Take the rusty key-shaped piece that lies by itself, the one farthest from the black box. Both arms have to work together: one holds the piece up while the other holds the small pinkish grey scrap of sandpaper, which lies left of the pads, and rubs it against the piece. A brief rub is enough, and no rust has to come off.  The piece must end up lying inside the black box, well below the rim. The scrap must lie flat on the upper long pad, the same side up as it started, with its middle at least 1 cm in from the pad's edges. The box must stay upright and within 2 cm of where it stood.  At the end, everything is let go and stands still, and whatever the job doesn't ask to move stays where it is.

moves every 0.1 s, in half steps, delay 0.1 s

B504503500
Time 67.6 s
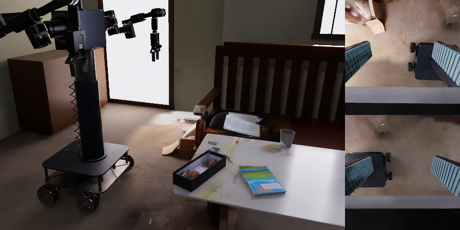C520 R386583615499600501468501405086 L467605836500600497474498403086 E500550

B509505498
B513507498
B516509497
B517509497
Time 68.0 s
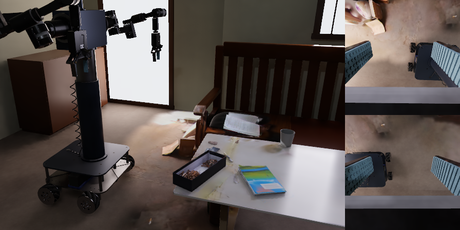C520 R388583616499600501468501405086 L469605836500600497474498403085 E500550

B517509496
B517509496
B517509496
B517509496
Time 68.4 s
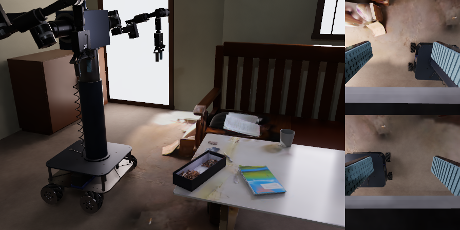C520 R392583616499600501467501406086 L475605836500600497474498404085 E500550

B517510496
B517510496
B517510496
B517509496
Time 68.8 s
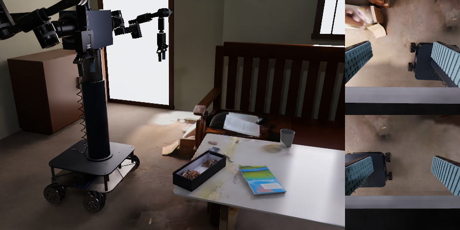C520 R396583617499600501466501406086 L480605836500600497473498404085 E500550

B517509496
B516509496
B516509496
B516509496
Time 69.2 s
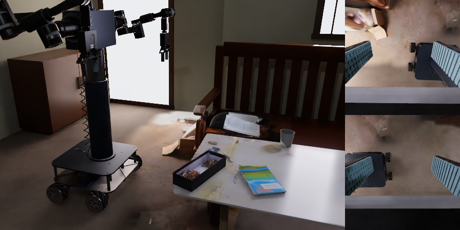C520 R399583617499600501466501406086 L485605836500600497472498404085 E500550

B517509497
B517510497
B517510496
B517510496
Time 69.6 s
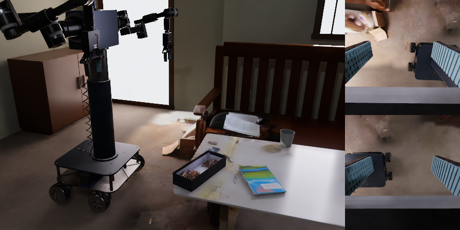C520 R403583618499600501465501406086 L491605836500600497472498404085 E500550

B517509496
B517509496
B517509496
B517509496
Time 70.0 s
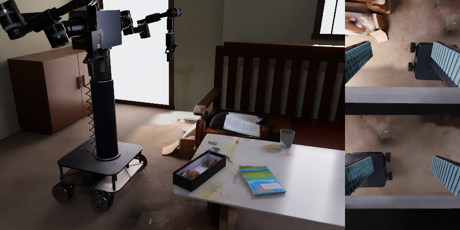C520 R407583618499600501464501407086 L496605836500600497471498404085 E500550

B517510496
B517510496
B517510496
B517509496
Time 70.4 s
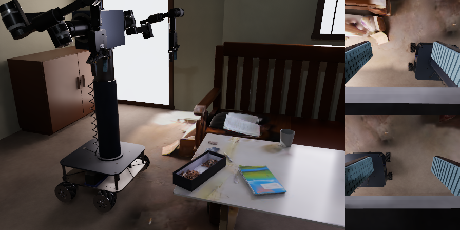C520 R411583618499600501464501407086 L501605835500600497470498405085 E500550

B517509496
B517509497
B517509497
B517510496
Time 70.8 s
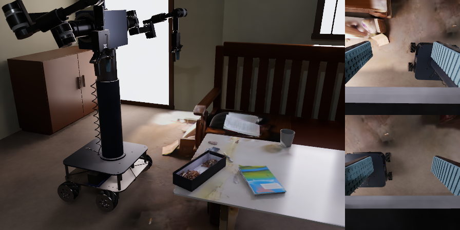C520 R415583619499600501463501407086 L507605835500600497469498405085 E500550

B516510496
B516510496
B516509496
B517509496
